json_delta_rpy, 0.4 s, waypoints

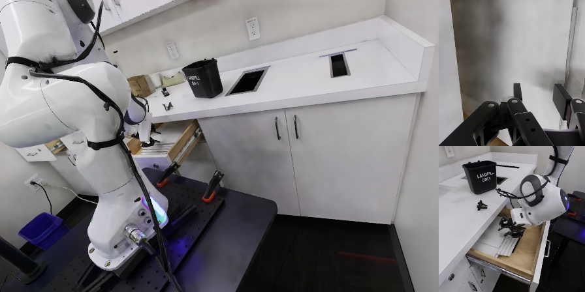R 412 437 -94, 68 12 -72, -71 -14 -69, 40. Camera -150 -498 356, 62 59 -51, 52 -80 -29

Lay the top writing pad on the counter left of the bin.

{"arm": {"position": {"x": -0.2, "y": -53.3, "z": 13.8}, "rotation": {"roll": 0.9, "pitch": -1.1, "yaw": 0.6}}}
